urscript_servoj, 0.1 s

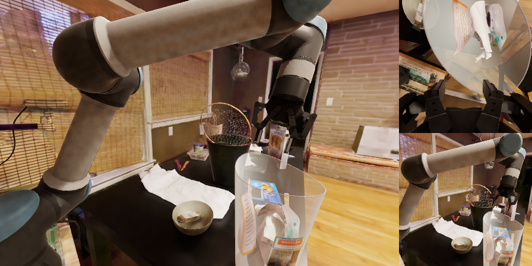R joints -227 -61 47 -60 -103 -66, 480 -395 406, -35 6 -93, 33 -92 -19, 57. Camera 88 -529 510, 70 69 -21, 70 -71 1
servoj([-3.9595, -1.0569, 0.8259, -1.0420, -1.7904, -1.1588])
rq_move(85)

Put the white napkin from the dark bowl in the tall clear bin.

servoj([-3.9610, -1.0333, 0.7118, -0.9545, -1.7907, -1.1595])
rq_move(84)
